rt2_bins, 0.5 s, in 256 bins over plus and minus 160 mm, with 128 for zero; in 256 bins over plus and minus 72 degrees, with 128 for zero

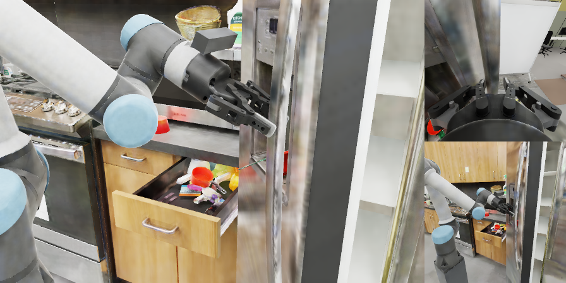R 300 -324 307, 2 -91 -41, -100 -2 1, 43. Camera -221 -554 496, 78 51 -37, 55 -84 0

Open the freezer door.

0 116 148 128 129 128 126 126
